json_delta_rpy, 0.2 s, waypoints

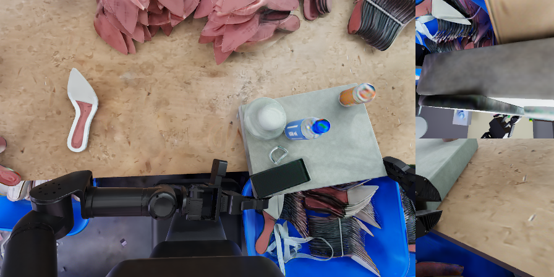R 232 -613 34, 61 40 -69, -66 -23 -71, 11. L 108 -219 20, -12 -94 -32, -1 -33 95, 13. Camera 300 -7 767, 2 -5 -100, -1 -100 5

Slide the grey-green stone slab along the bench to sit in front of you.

{"right": {"position": {"x": -0.6, "y": -2.8, "z": -0.4}, "rotation": {"roll": -0.6, "pitch": -0.2, "yaw": -0.6}}}
